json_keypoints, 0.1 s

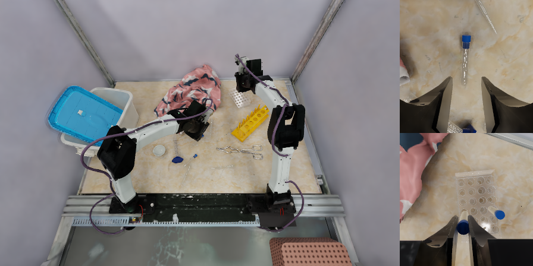R 577 -212 124, 72 23 -66, 31 -95 2, 11. L 317 16 72, 36 -30 -88, -63 -77 1, 36. Camera -107 -23 859, 48 3 -87, 0 -100 -3
{"right": {"points": [491.5, -239.1, 203.6, 572.5, -197.2, 124.1, 582.3, -226.7, 124.6]}, "left": {"points": [274.5, 52.7, 177.7, 299.7, -5.3, 72.0, 335.0, 37.7, 71.5]}}

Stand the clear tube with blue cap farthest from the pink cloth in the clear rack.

{"right": {"points": [491.2, -239.2, 200.6, 573.2, -202.3, 120.6, 579.5, -221.2, 120.8]}, "left": {"points": [274.8, 53.7, 176.7, 299.3, -4.6, 70.8, 335.5, 39.2, 70.3]}}
